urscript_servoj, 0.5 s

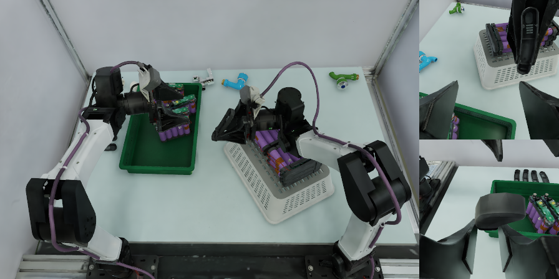R joints 25 101 59 42 -69 2, 314 22 235, -9 100 0, 100 9 -1, 26. L joints -4 88 70 -8 71 24, 364 128 286, 23 -96 -14, -97 -24 1, 79. Camera -177 4 963, 54 6 -84, 2 -100 -6
servoj([0.4409, 1.7640, 1.0357, 0.7388, -1.2097, 0.0343]) # right
rq_move(179) # right
servoj([-0.0704, 1.5377, 1.2278, -0.1461, 1.2341, 0.4205]) # left
rq_move(23) # left

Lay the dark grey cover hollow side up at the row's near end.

rq_move(255) # right
servoj([-0.3228, 1.4661, 1.2377, 0.0010, 1.0076, 0.0771]) # left
rq_move(21) # left
